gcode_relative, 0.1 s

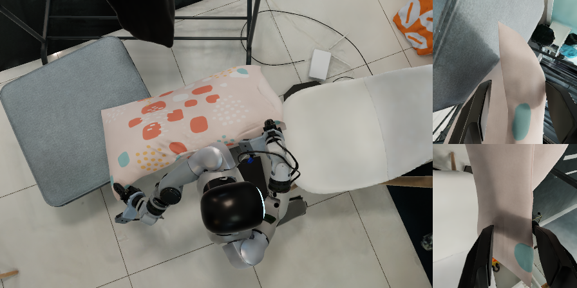R 190 216 727, 16 56 -82, -18 83 53, 39. L -359 141 577, -56 63 -53, -52 23 82, 52. Camera -34 14 1878, 3 16 -99, 98 -21 0

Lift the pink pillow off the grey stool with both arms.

T1 G91 G1 X0.0 Y0.0 Z0.0 A0.0 B0.0 C0.0 S0.3
T2 G91 G1 X-0.2 Y0.5 Z0.9 A0.4 B0.2 C0.0 S47.2
